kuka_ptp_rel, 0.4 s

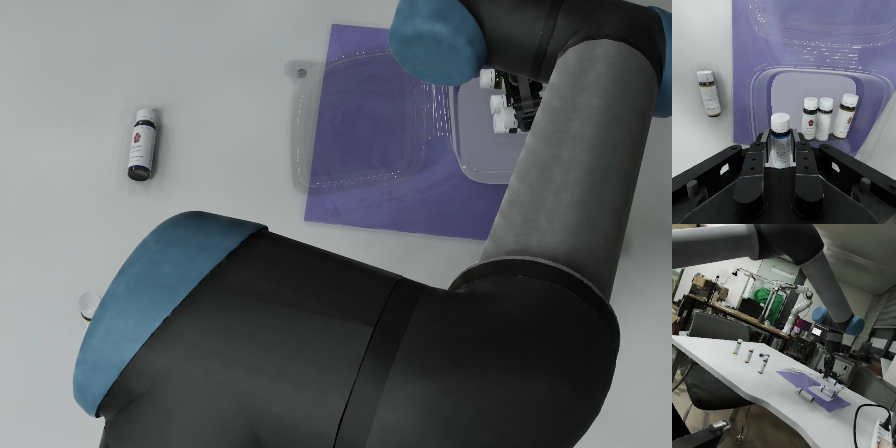R joints -200 -38 60 -112 -106 -115, 772 -216 107, -9 -26 -96, 99 6 -11, 22. Camera 150 -34 1007, 48 0 -88, 1 -100 0

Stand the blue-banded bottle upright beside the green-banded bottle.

GRIP(0.2)
